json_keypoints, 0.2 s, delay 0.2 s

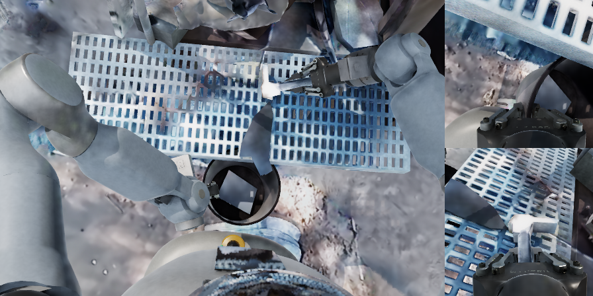R 526 -104 706, 7 63 -77, 92 26 30, 21. L 263 81 566, 19 -11 -98, 31 -94 16, 13. Camera 115 27 1706, 23 2 -97, 8 -100 0
{"right": {"points": [518.0, -179.7, 798.5, 507.4, -109.0, 700.0, 544.6, -98.3, 711.9]}, "left": {"points": [241.0, 93.8, 683.4, 268.5, 65.4, 568.9, 258.4, 96.1, 563.5]}}

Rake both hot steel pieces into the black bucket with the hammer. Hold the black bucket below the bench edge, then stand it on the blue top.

{"right": {"points": [480.8, -174.4, 795.8, 479.2, -101.3, 700.2, 497.7, -95.9, 706.1]}, "left": {"points": [241.1, 94.0, 683.3, 266.4, 71.5, 567.8, 260.3, 90.3, 564.5]}}
